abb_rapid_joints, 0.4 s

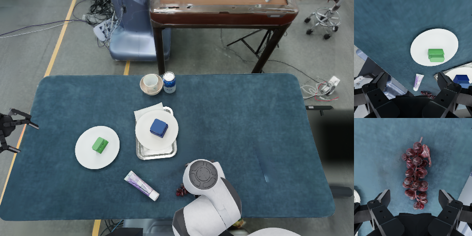R joints 42 -10 -15 -167 -6 158 59, 299 -87 92, 0 0 -100, -95 -33 0, 80. L joints 13 17 27 -106 -19 92 -64, 429 507 241, -21 -46 -86, 91 -42 0, 85. Camera 247 -27 884, 39 1 -92, 2 -100 0
T_ROB_R: MoveAbsJ [42.0,-9.7,-15.1,-167.1,-6.4,157.8,58.8], vmax, fine, tool0;
T_ROB_R: g_MoveTo 80.0;
T_ROB_L: MoveAbsJ [13.3,16.5,26.8,-105.8,-19.3,91.8,-63.6], vmax, fine, tool0;
T_ROB_L: g_MoveTo 84.9;

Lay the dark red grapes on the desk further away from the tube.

T_ROB_R: MoveAbsJ [41.4,-9.0,-16.3,-168.0,-6.9,159.2,56.4], vmax, fine, tool0;
T_ROB_R: g_MoveTo 80.4;
T_ROB_L: g_MoveTo 85.0;
